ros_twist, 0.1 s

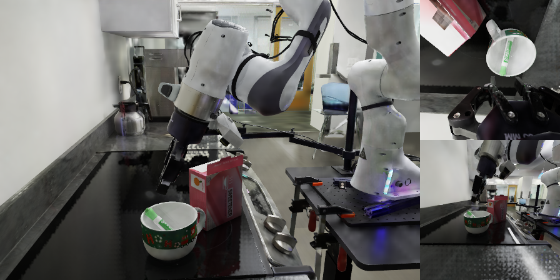R 637 233 154, 39 -6 -92, 2 100 -6, 45. Camera 581 823 424, -7 -96 -29, -100 7 0

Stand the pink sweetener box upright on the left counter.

twist: {linear: {x: -0.086, y: -0.065, z: 0.061}, angular: {x: -0.01, y: 0.20, z: 0.68}}
gripper: {position: 0.085}
